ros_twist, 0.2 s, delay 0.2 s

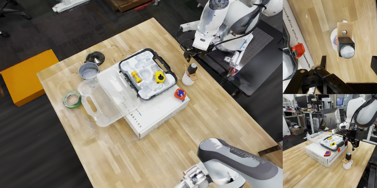R 377 -18 211, 0 -1 -100, -92 39 0, 78. Camera 1001 268 1027, -30 -34 -89, -75 66 0

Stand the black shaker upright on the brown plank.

twist: {linear: {x: -0.002, y: 0.000, z: -0.005}, angular: {x: -0.02, y: -0.01, z: 0.02}}
gripper: {position: 0.080}
